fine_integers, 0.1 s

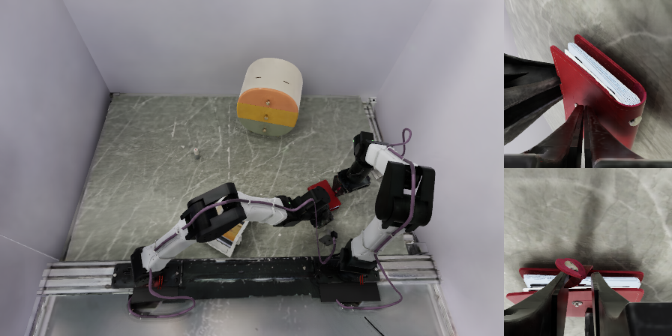R 268 -323 27, 0 0 -100, -95 -32 0, 20. L 231 -273 34, 27 -76 -59, -19 56 -81, 0. Camera -175 35 938, 51 -5 -86, -3 -100 4
26776,-32264,2708,-25520,18231,-3,2006,23087,-27250,3427,-4410,26279,-13379,0

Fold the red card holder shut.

26709,-32281,2531,-25607,18145,123,1780,22761,-26810,2674,-4518,26590,-12997,44
